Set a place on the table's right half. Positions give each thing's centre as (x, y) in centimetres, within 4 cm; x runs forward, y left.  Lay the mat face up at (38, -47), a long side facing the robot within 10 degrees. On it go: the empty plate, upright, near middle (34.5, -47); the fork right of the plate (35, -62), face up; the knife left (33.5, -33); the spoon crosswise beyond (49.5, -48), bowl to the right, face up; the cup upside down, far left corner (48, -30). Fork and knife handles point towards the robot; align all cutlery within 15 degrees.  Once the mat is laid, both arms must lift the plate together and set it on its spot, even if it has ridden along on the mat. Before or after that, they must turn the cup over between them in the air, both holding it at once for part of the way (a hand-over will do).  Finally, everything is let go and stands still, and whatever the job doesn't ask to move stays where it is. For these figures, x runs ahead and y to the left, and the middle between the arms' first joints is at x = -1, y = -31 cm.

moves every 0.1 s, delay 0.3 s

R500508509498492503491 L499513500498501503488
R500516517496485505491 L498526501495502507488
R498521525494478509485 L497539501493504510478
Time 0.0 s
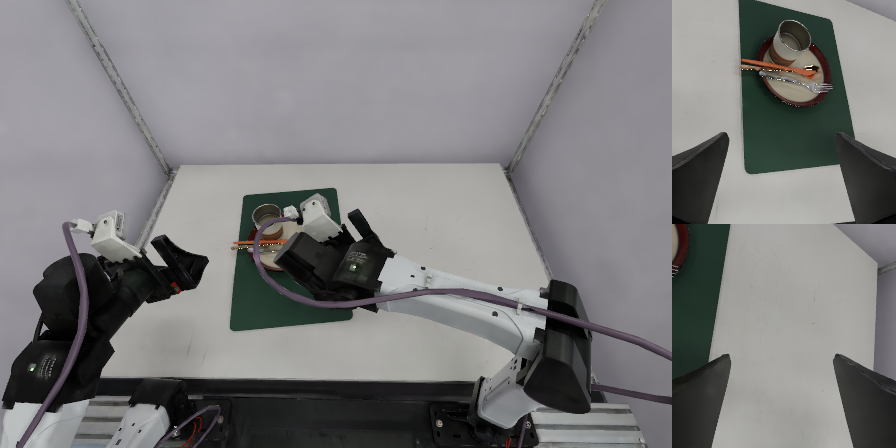C551 R511642349511543589583446516087 L430635336514533593592461500087

R494512531495474514491 L496542501493505512486
R484505533497471518485 L496541502494505513478
R479505532497468518491 L496538503495506513487
R476507531497467517485 L495536504496506513478
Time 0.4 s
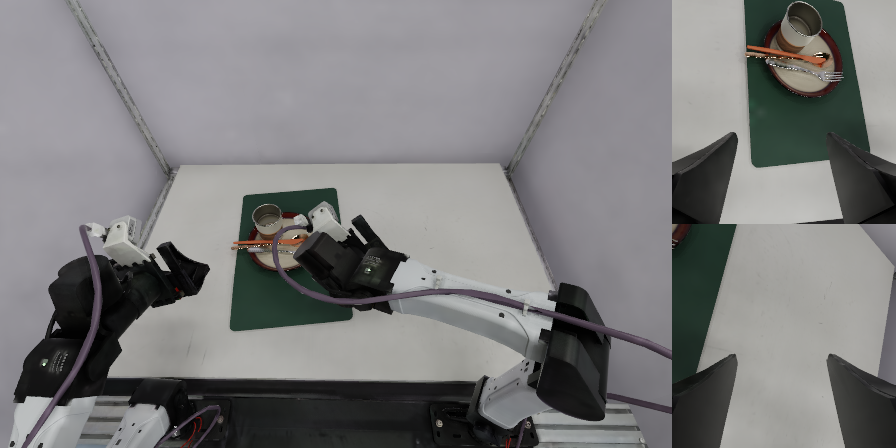C551 R515652352503551586579447529074 L430643336514540591594465501068

R476508530498466517490 L495535506496506514487
R476508529498466517484 L495535507496506514478
R476509529498465517490 L495536507497505514487
R476511529498465517485 L496536507497506514478
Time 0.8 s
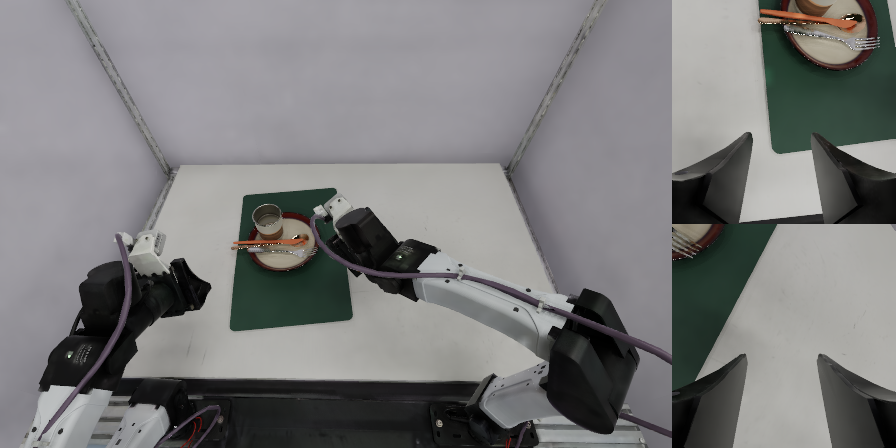C551 R516659361478558578576460551058 L429657335514551585597475499043

R477513527497464516491 L496535507498506514487
R477511525498464517485 L496532508498506513483
R477506526499464517491 L496532509499505512492
R476497530501465519485 L498528509500504510490
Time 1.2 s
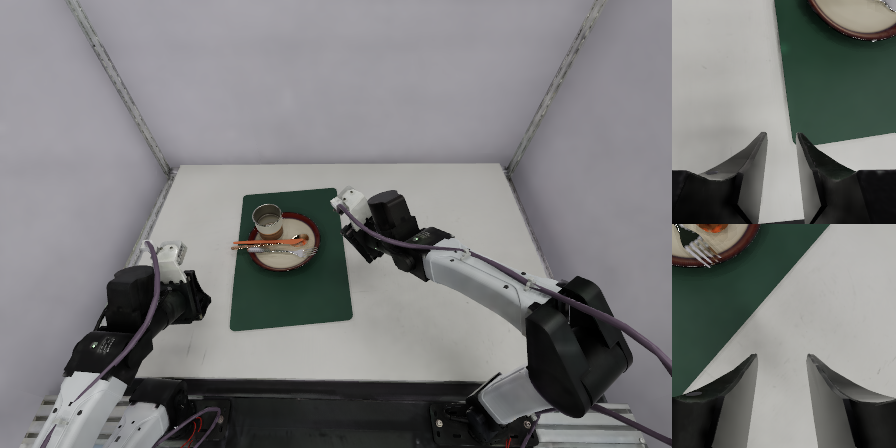C551 R516667370454560565566474571040 L428671335511560579599486497019

R476492532502465519491 L500525509502504508500
R479493530502465519485 L503519510504503505500
R482498526500465518490 L504517510506502503500
R485504520498466517488 L505516510507501502500
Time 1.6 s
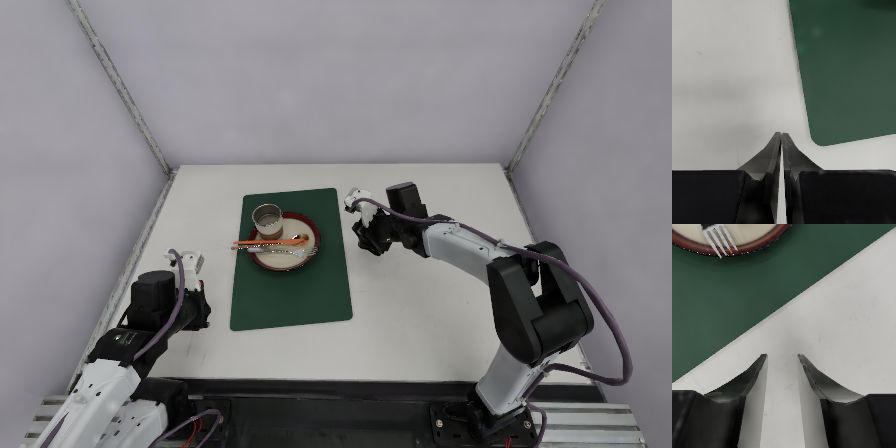C551 R515677378433560543548490587024 L427683335508567574600495493000

R488508516496467516494 L506516510506500501500
R487513508497472514491 L505514510506500501500
R487517501497476513500 L505511511506499500500
R486521492497483510500 L503506511507499499500
